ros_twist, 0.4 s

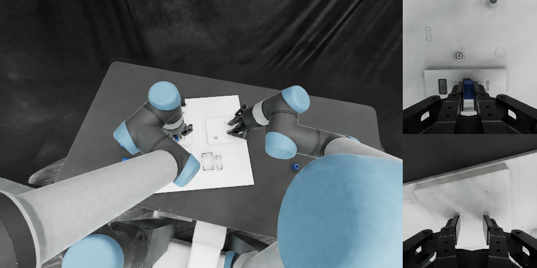R 476 -33 42, 0 50 -87, -100 0 0, 30. L 402 168 41, 0 1 -100, 26 -97 0, 11. Camera 143 26 758, 37 7 -93, 18 -98 0

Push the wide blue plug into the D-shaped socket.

right_twist: {linear: {x: 0.000, y: 0.000, z: 0.000}, angular: {x: 0.00, y: 0.00, z: 0.00}}
right_gripper: {position: 0.030}
left_twist: {linear: {x: 0.000, y: 0.000, z: -0.002}, angular: {x: 0.00, y: 0.00, z: 0.00}}
left_gripper: {position: 0.000}
